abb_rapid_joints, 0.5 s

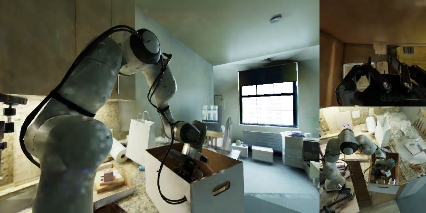R joints 4 24 -15 -130 15 128 2, 415 -68 103, -39 18 -90, 40 92 1, 62. Camera -107 -349 498, 81 59 1, 59 -81 -1
MoveAbsJ [3.7,24.2,-14.9,-129.6,14.8,127.9,1.6], vmax, fine, tool0;
g_MoveTo 61.9;

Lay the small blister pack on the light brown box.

MoveAbsJ [2.7,27.9,-14.0,-127.1,15.9,126.0,1.7], vmax, fine, tool0;
g_MoveTo 62.4;
